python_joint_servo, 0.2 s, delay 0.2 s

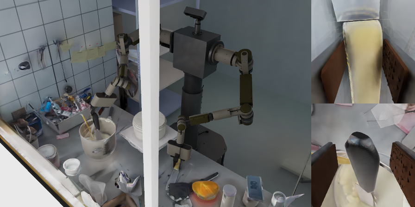R joints -7 91 -43 -125 -91 -29, 715 -254 254, 29 -42 -86, -90 18 -39, 50. L joints 27 61 -78 -64 70 -69, 542 296 16, 9 2 -100, 27 -96 0, 33. Camera 1584 1051 1366, -61 -55 -56, -67 74 0
right.servo_j([-0.119, 1.595, -0.749, -2.183, -1.588, -0.504])
right.gripper.move(0.050)
left.servo_j([0.475, 1.056, -1.357, -1.117, 1.223, -1.203])
left.gripper.move(0.033)

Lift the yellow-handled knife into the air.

right.servo_j([-0.098, 1.602, -0.751, -2.167, -1.605, -0.506])
right.gripper.move(0.051)
left.gripper.move(0.000)
